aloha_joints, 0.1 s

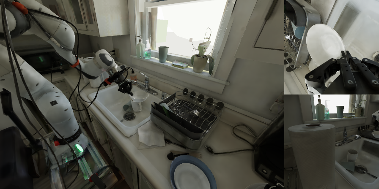R joints 1 -21 8 -155 -49 132 15, 419 -49 138, 23 -58 -78, -41 67 -61, 4. Camera 6 -600 576, 58 61 -54, 72 -69 -1
[0.015, -0.364, 0.148, -2.710, -0.858, 2.308, 0.270, 0.05]

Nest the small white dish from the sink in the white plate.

[0.048, -0.655, 0.071, -2.769, -0.715, 2.155, 0.043, 0.00]
